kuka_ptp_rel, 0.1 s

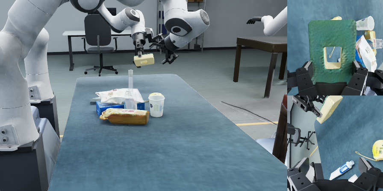R joints -10 41 29 -81 34 98 -93, 599 54 255, -42 71 -56, 57 -27 -77, 85. L joints 26 22 -7 -109 -38 107 11, 565 296 196, -5 -68 -73, -29 -69 66, 60. Camera 278 -1250 477, 18 93 -30, 98 -19 0

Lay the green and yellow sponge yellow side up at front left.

R: PTP_REL {A1 -0.53, A2 1.68, A3 1.21, A4 -0.09, A5 4.11, A6 0.61, A7 1.51}
L: PTP_REL {A1 1.41, A2 -0.24, A3 -0.27, A4 -0.43, A5 -4.22, A6 -2.90, A7 -1.43}
L: GRIP(59.6)
